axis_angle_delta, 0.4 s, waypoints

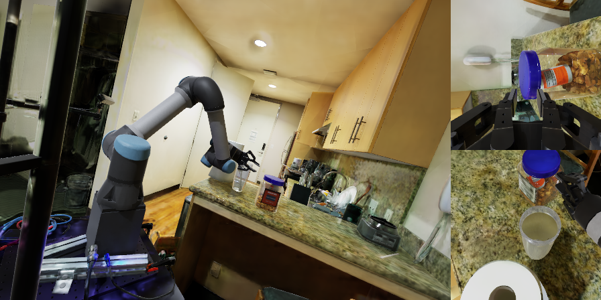R 645 -61 196, 48 -84 -26, -14 22 -97, 28. Camera -222 -683 368, 69 71 -12, 71 -64 28

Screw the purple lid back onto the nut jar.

position: -1.3 1.8 2.4; rotation: -0.01 -0.93 -0.36 0.3
